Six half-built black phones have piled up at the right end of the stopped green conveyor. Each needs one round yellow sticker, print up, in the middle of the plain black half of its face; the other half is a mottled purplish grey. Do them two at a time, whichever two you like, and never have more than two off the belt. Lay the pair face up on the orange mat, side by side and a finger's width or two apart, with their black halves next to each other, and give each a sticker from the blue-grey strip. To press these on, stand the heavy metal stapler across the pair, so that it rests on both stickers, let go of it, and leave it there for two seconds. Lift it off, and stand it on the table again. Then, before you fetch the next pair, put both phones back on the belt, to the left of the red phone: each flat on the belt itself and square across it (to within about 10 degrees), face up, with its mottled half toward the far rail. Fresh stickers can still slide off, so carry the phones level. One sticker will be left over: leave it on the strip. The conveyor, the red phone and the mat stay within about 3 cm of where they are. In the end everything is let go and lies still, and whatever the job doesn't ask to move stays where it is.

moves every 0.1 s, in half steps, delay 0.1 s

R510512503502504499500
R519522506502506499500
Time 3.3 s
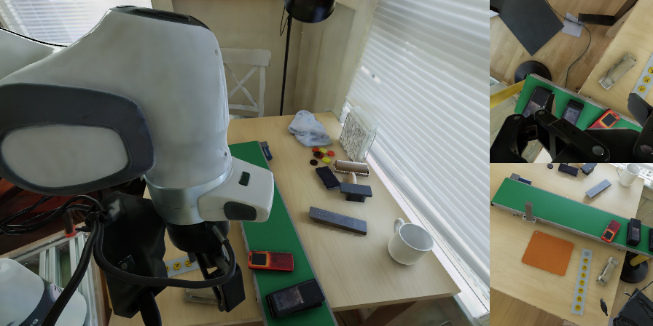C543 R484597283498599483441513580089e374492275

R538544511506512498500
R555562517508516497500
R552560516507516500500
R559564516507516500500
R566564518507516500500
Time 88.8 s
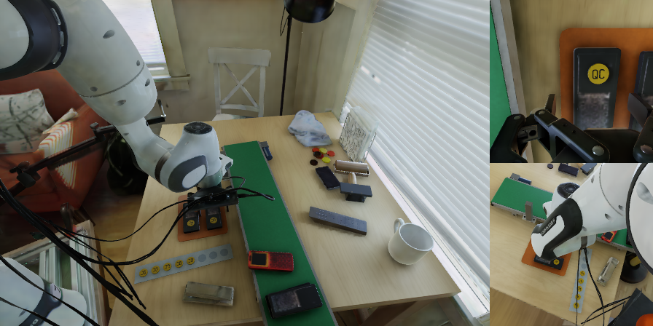C543 R472669368500600499402500481088e428510321

R498496497
R498496497
R498496497
R498496497
R498496497
R498496497
R498496497
R498496497
R496498495
R498498497
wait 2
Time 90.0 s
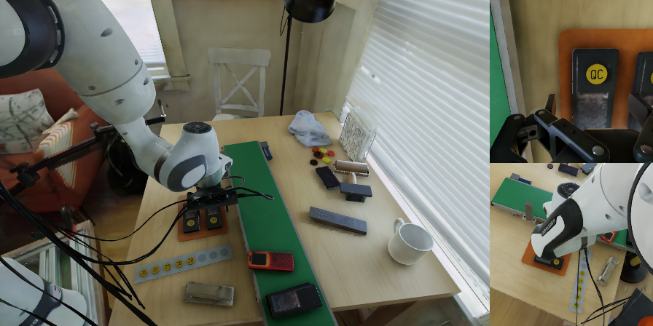C543 R471669368500600498402500481088e428510321

hold
hold
R500502500500500500460
R500500500500500500460
R500500500500500500460
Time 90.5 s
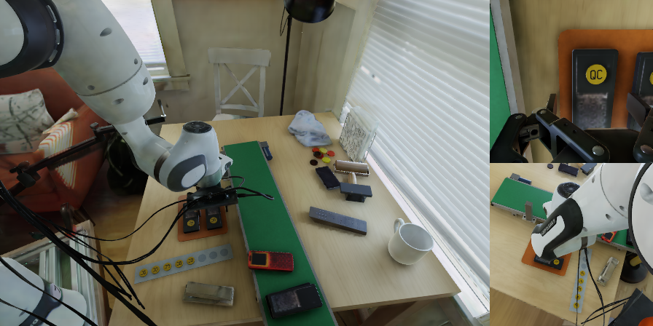C543 R471668368500600498402500481075e428509320

R500500500500500500460
R500500500500500500466
R500500500500500500476
R500500500500500500480
R500500500500500500480
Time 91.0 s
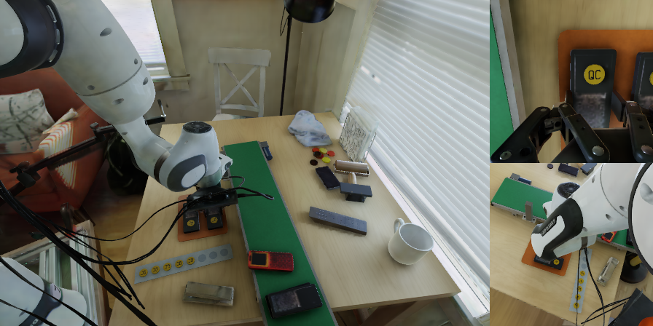C543 R471668367500600498402500481050e427509320

R500500500500500500480
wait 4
R500488500
R500476500
R500458500
R500442500
R503430498500512500490
R506422495501522502490
R519434489503536500490
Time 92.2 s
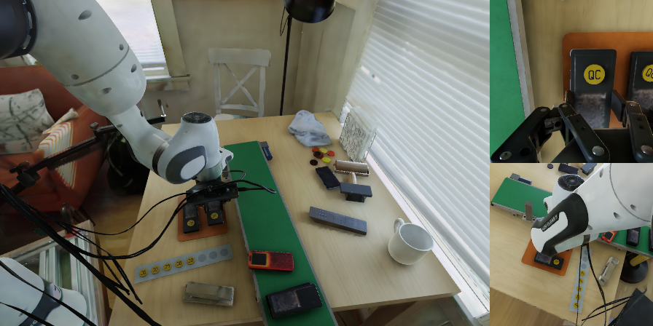C543 R473660367501600497401500484050e424505316

R530450483504546502490
R541474475504552502490
R550490470502554503490
R556500471502556503490
R562502476502556503490
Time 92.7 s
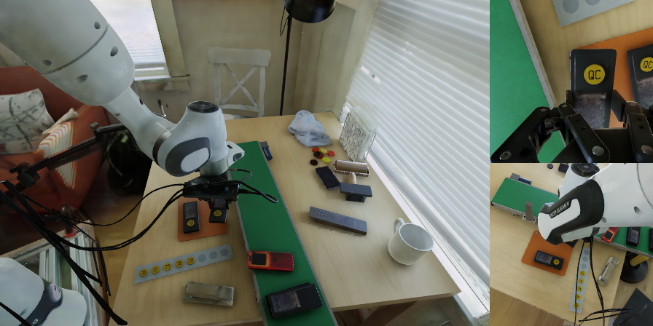C543 R480653361500600497401501514050e421502312

R566504481504556502490
R567508483503556500490
R568512484501556502490
R568516484502556503490
R569518486502556503490
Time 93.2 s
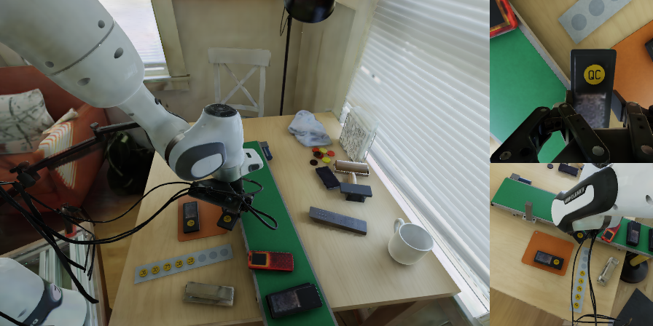C543 R490651355500600497411502546050e423502311

R571518485502556503490
R573518484502556503490
R573518484502556503490
R575518484502556503490
R575520484502556503490
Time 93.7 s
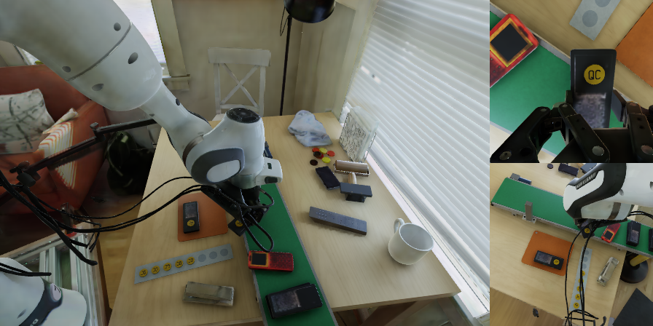C543 R501651349500600498432501573050e427505311

R575520484501556502490
R573520484501554502490
R555522494503540500490
R551522495504540502490
R546522495502540503490
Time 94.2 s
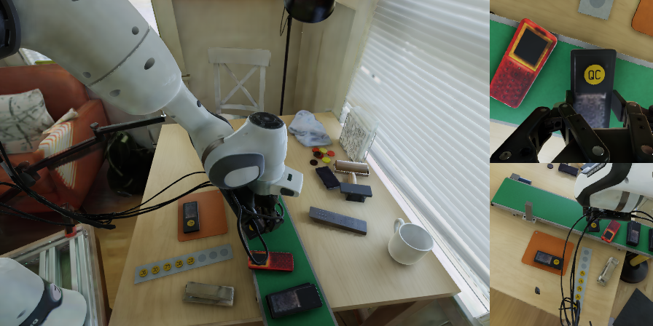C543 R511651344500600498456501590050e430507312

R540520497502534503490
R537526500502530503490
R531534505504528502490
R526538505501524502490
R522538506501520502490
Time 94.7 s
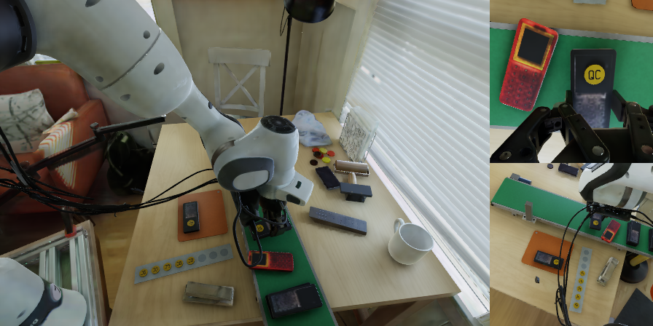C543 R515652342499600499473501596050e433509313

R516536508503514500490
R508534511503510500490
R505534514503506500490
R505530514504506499490
R506528515
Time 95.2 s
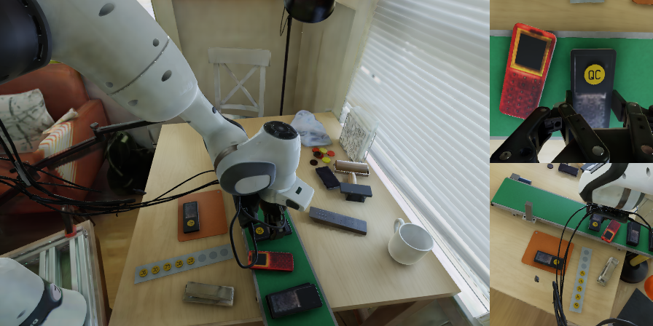C543 R515655341497600498478501597050e434511314

R509524516
R509522516
R509522516
R509522516
R508520514
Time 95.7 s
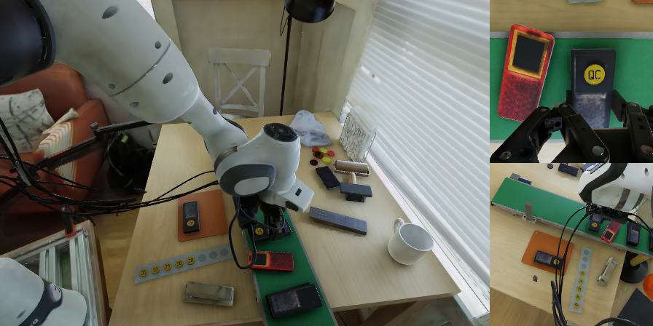C543 R515656342498600499480500598050e435511315

R507514510
R508506507
R507500502
R506498501
hold
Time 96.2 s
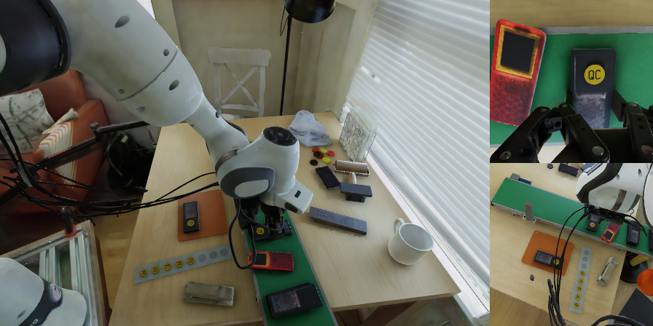C543 R516658344499600500481500598050e436513316

hold
R498498497
R498498497
R498498497
hold
R497498500
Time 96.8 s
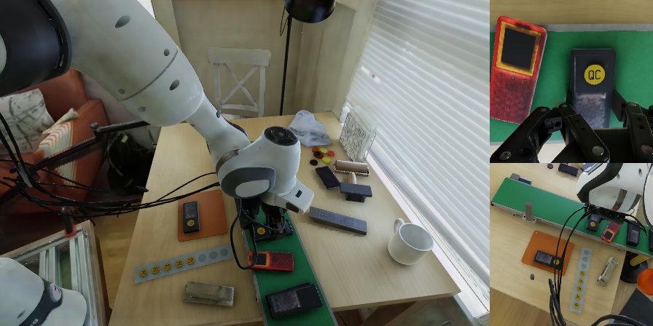C543 R516658343499600500480500598050e436513316

R496498501
R496498501
R496498501
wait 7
R499498498500500500514
R499498498500500500510
R499498498500500500510
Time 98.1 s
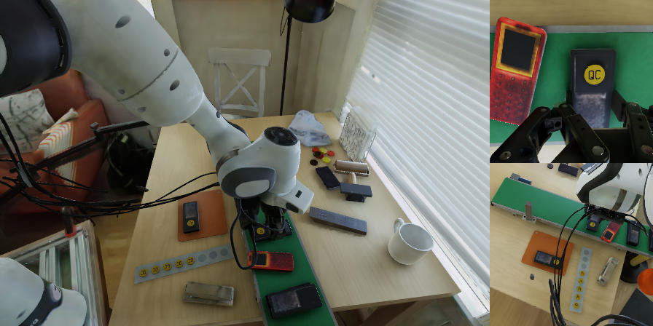C543 R516658343498600500480500598057e436513316

hold
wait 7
R500488500
R500476500
R500460500
R499448498
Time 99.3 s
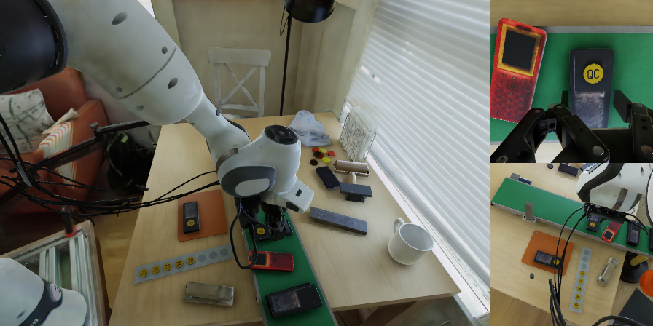C543 R516656344498600501480499598060e435512315

R492458499497488500500
R483472497496478498500
R465488503496462498529
R448498511496454498529
R433500520496448498526
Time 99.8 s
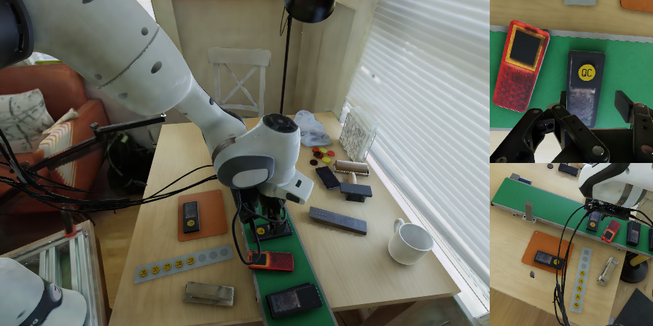C543 R512651345496600501467498594072e431508312

R426500525496446495516
R423498527497444492506
R421498528497444492500
R420496527500444493500
R423496527500446493500
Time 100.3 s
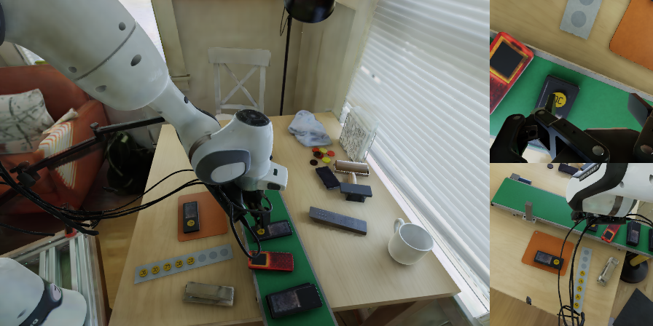C543 R497651350495600499437498578089e426504311

R425494526500446493500
R425494526500444493500
R424496529500444493500
R425496530502444493500
R425496530502446493500
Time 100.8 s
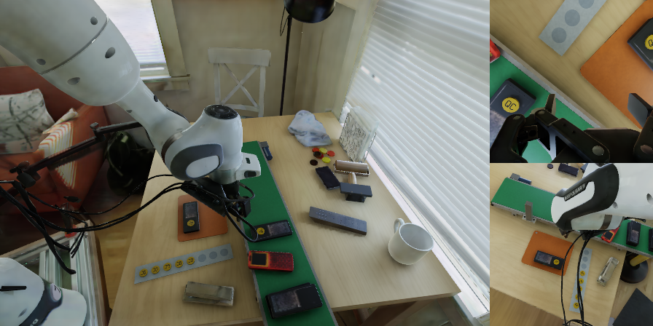C543 R481651355496600498415497553089e420501310

R425496530502446493500
R425494530501444492500
R427494532502444493500
R426502535502444493500
R428512534502446493500
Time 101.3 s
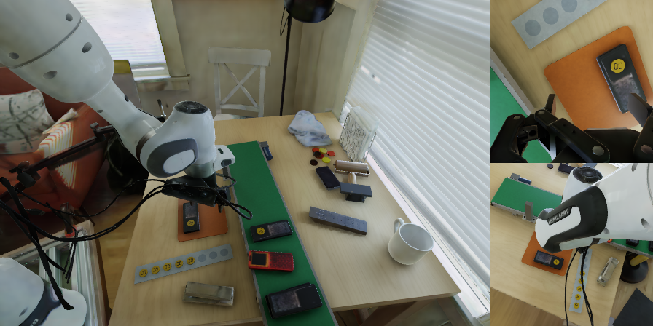C543 R465651361496600497402497521089e415498309

R432532533502446493500
R441546531502448493500
R462542526504460495500
R477550522504466495500
R488554521505470496500
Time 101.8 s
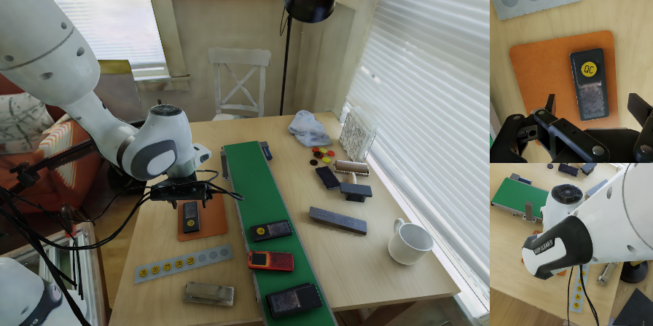C543 R454656364498600497400498493089e414499312

R492554523503472498500
R497552522503480498500
R502548523502488496500
R508542524502492496500
R512538523502496496500
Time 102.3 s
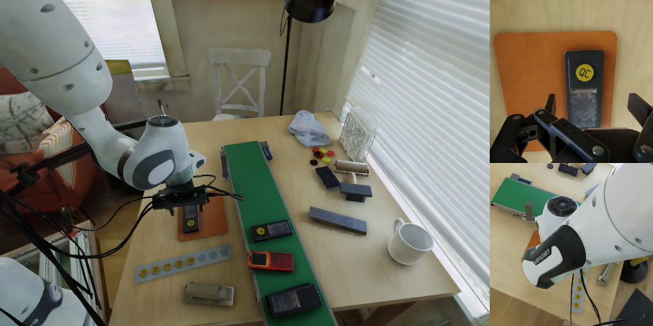C543 R451663364498600497402498482089e417502316

R516534518
R517530513
R516530508
R514526509
R514520512504498495500
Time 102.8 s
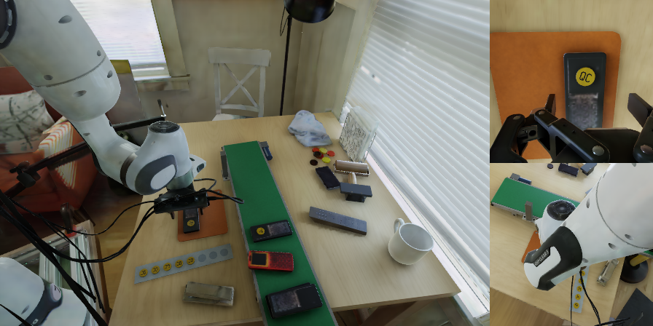C543 R451666363498600497402497482089e419504318

R512516513504498495500
R512514516
R511514514
R512514513
R508512511
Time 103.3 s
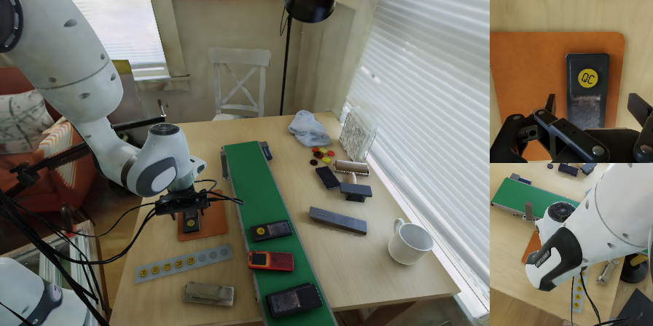C543 R452667364499600498402499481089e420505319

R507510510
R504506509
R503502508
hold
hold
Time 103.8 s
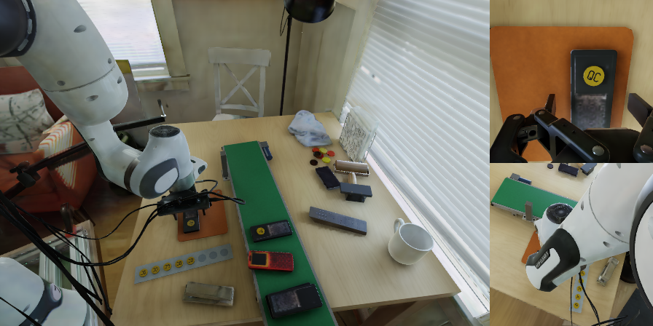C543 R453669365500600499402500481089e421506321

hold
R499498496
R499498496
R498498497
R498498497
R498498497
R498498497
R498498497
R498498497
R498498497
R498498497
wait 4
R500496500500500500460
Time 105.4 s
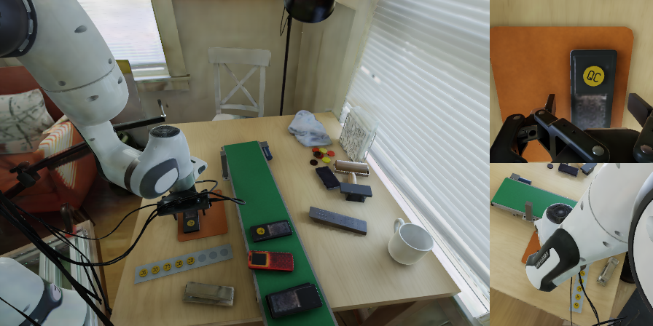C543 R452669365500600498402500481089e421506321

R500496500500500500460
R500496500500500500460
R500496500500500500460
R500498500500500500466
R500498500500500500476
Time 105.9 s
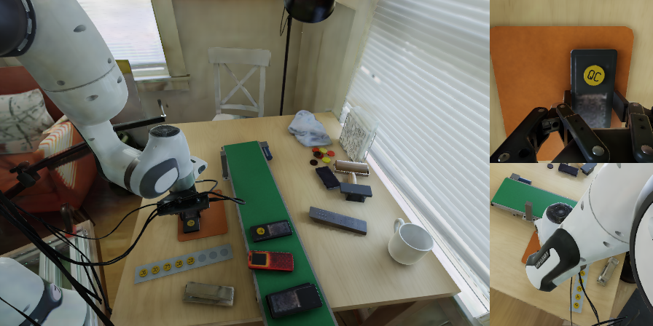C543 R453669365500600499402500481050e421506321

R499500498498500501480
R500500500498500501480
R500500500500500500480
hold
hold
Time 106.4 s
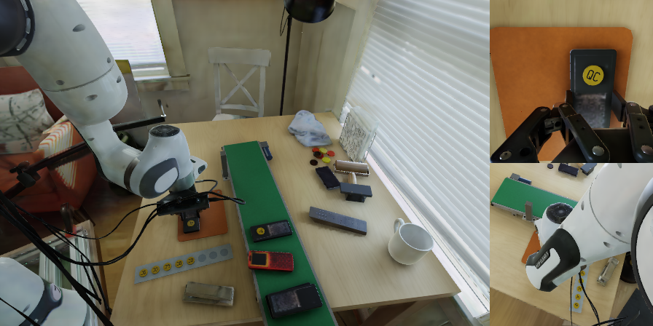C543 R453668365500600498402500481050e420505320

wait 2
R500488500
R500476500
R500458500
R499442498
R505430496500512500490
R512422496501522502490
R528434494501536502490
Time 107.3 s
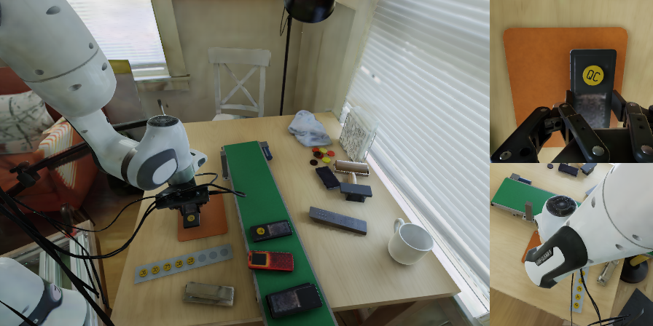C543 R455660365501600498401501485050e417501315

R538450494501546502490
R552472496501552502490
R564490500501554504490
R576500501501556504490
R582508504501556504490
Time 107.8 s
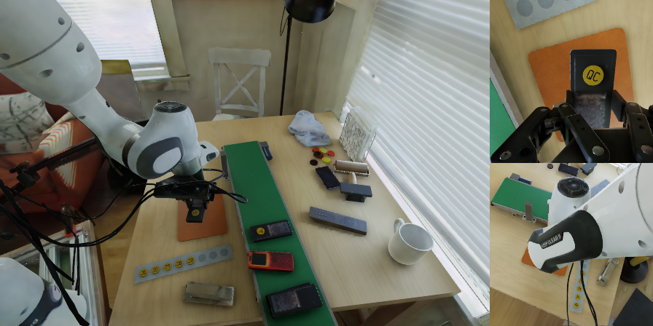C543 R464652363501600498401501514050e414498309

R586514506501556504490
R585520507501556504490
R584522510501556504490
R584524510501556504490
R586524511501556504490
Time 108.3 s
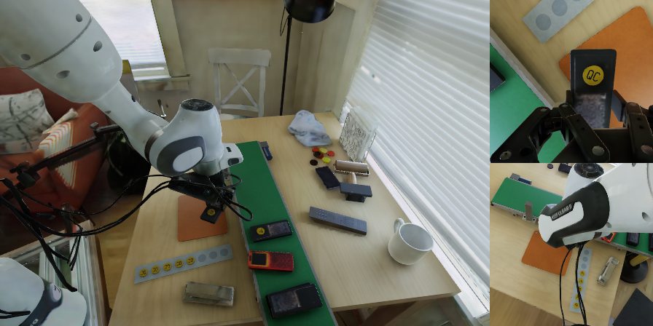C543 R478650361501600499411501546050e418500310

R587524510500556503490
R589524509500556503490
R589524509501556504490
R587524510501556504490
R587526510501556504490
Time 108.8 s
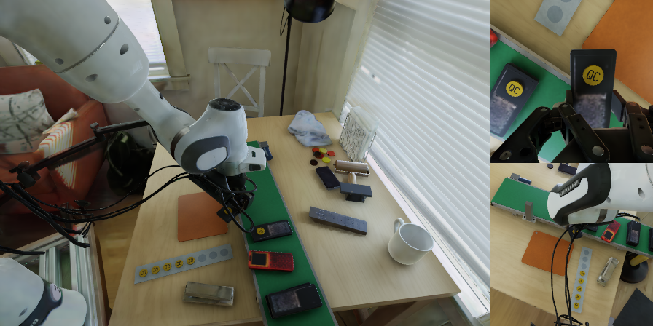C543 R493650360500600499432501573050e424504313

R587526510501556504490
R589526509501556504490
R584528510500554503490
R576528511500552503490
R554528512500540503490
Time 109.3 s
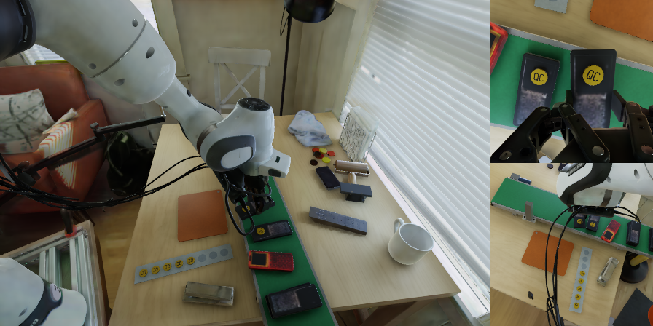C543 R508650359500600499460501592050e429508316

R542528513502536503490
R534528515502536503490
R524536512501526504490
R517542513500516503490
R510546513500508503490
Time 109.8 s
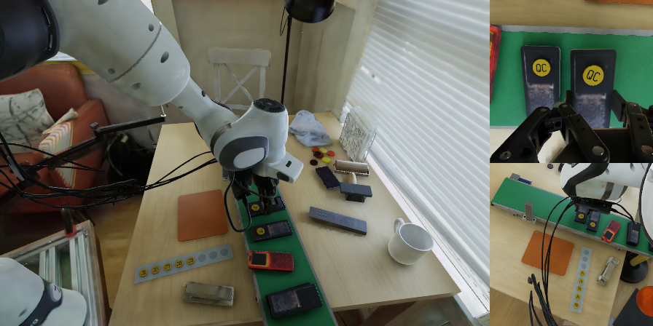C543 R513651359499600499477500597050e432511318

R507544512500506503490
R502540513
R499538516
R495536516
R496534518
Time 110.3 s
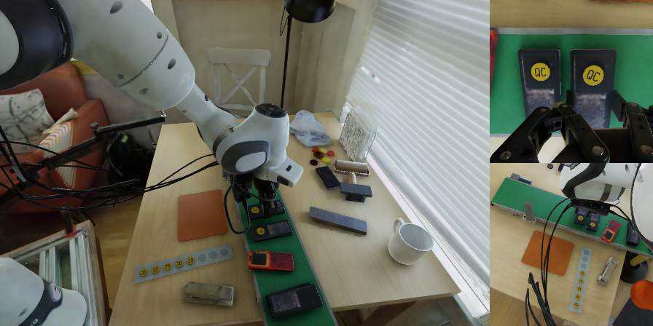C543 R512654359498600498479501598050e434513319

R497532517
R501530514
R502528513
R504526515
R504526515
R504526515
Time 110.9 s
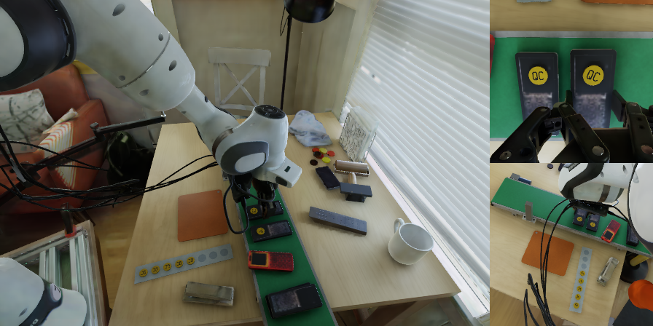C543 R511655359498600498479501598050e434513320

R504524512
R506516508
R507508502
R507500500
R504496499
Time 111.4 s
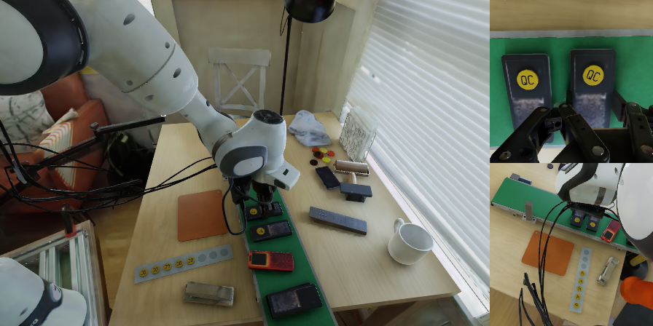C543 R512659361498600499481500598050e435515322

hold
hold
hold
R496498498
hold
hold
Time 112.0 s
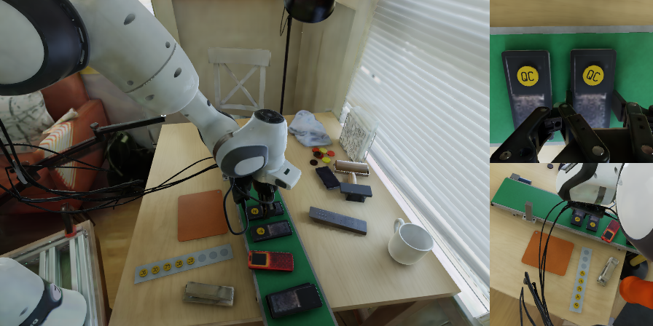C543 R512658361499600499480500598050e435515322

hold
R496498498
R496498498
R496498498
R496498498
R496498498
R496498498
hold
R497498500500500500514
R497498500500500500510
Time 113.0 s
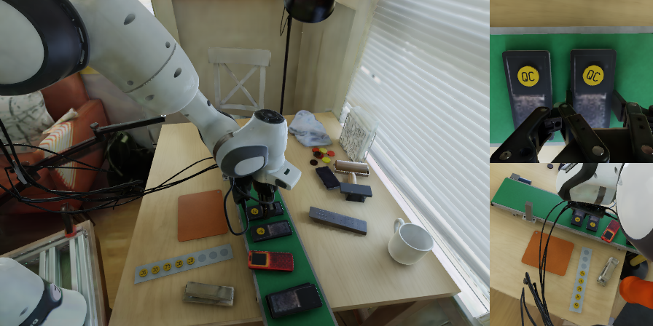C543 R512658361498600499480500598050e435515322

R499498498500500500510
R499498498500500500509
hold
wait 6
R500488500
R500476500
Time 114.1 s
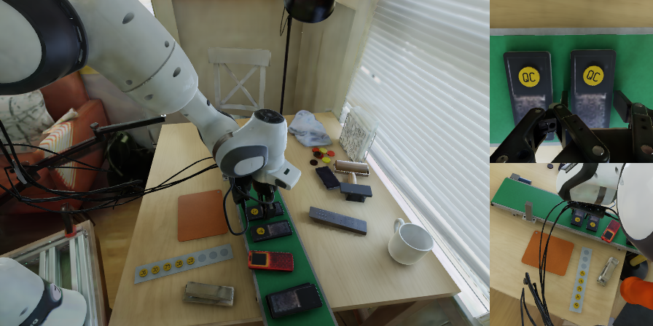C543 R512658361498600499480500598059e434514321

R500460500
R500450500
R501460484
R505474469
R510490440499498498529
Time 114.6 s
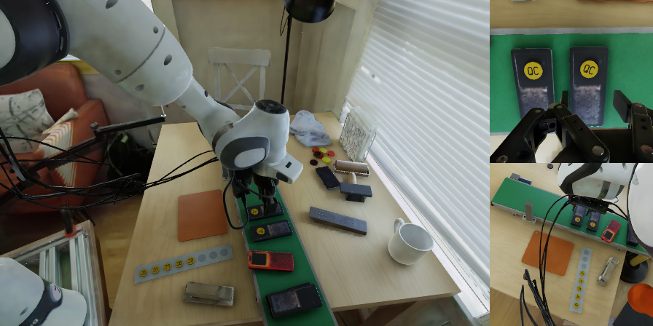C543 R512651360498600500480499598059e432512319

R517498418499498498529
R518502427500498500527
R522500422500500497516
R524500422500500497507
R525500417
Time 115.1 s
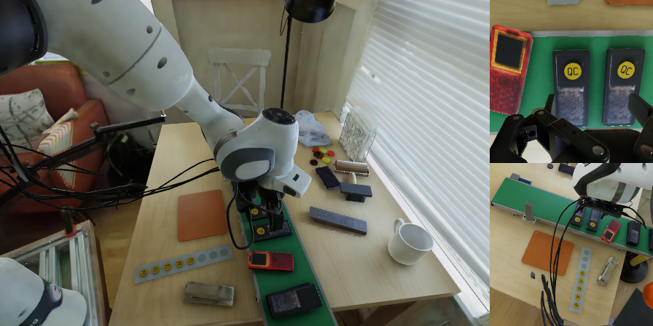C543 R514651346497600499480500598089e433509314

R529500411
R529500409
R531500410
R531500410
R532500412
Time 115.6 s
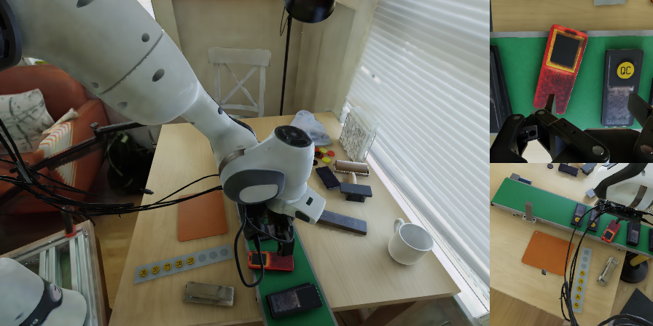C543 R518651328496600499480501598089e434508308

R530500413
R530500413
R532500412
R533500413504498495500
R533500416
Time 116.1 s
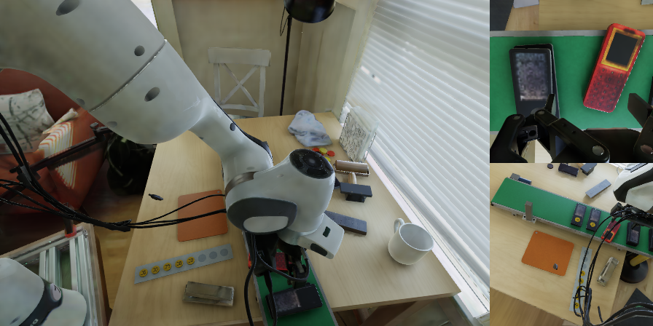C543 R522651310496600499480500598089e436508302

R531502425
R531502437
R528502457
R527508470
R528516477
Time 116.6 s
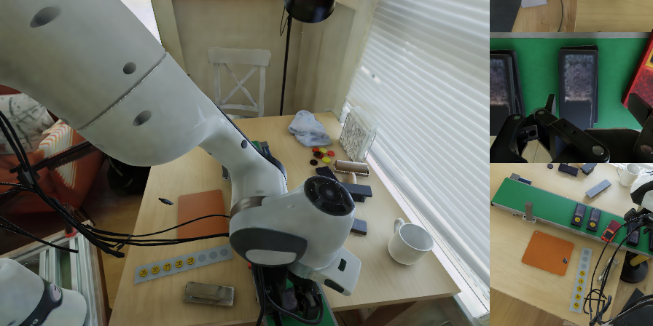C543 R524651298496600500479499598089e438508298

R527520480
R529524481
R528526484
R524528492
R520530497
